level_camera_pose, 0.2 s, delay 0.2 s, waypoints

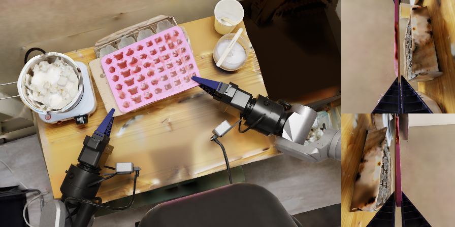R 62 838 234, -91 4 41, -3 -100 3, 12. L -148 847 150, 42 2 91, 4 100 -3, 4. Camera 946, 0 99 17, 100 0 0
R516710308409504541497400503012 L463712288542502591504600497004

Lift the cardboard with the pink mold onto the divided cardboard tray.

R513711317409510540492400506000 L461716295541503591508599494000
